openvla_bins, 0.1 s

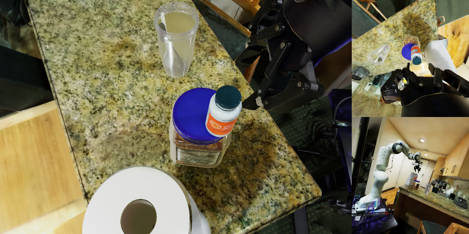R 96 -47 367, -37 42 83, 3 90 -44, 65. Camera 626, 0 -44 -90

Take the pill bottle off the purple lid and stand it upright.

127 129 132 128 128 128 188
